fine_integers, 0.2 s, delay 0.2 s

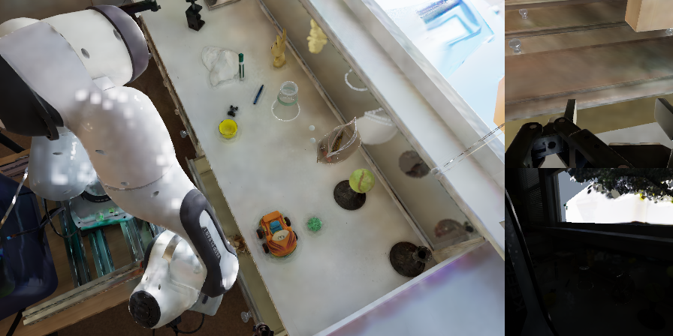R 188 -329 -49, 38 17 -91, 1 98 18, 79. Camera 236 -462 877, 17 37 -91, 91 -42 0
18757,-32943,-4866,636,27448,2533,7860

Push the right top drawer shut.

18823,-33923,-10825,459,26843,2381,7815
